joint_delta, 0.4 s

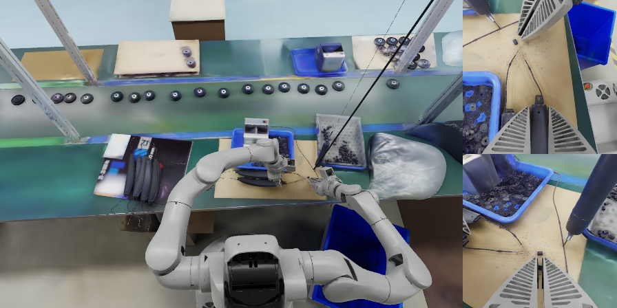R joints -82 -66 17 -117 62 -48 3, 470 -361 21, 56 21 -80, 33 -94 -1, 7. L joints -36 -10 112 -58 -56 44 -42, 462 -198 34, -5 -25 -97, -99 13 1, 29. Camera -95 39 1341, 49 0 -87, -4 -100 -2

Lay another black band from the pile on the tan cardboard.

R496501499502491510507515 L502491506522510487487494
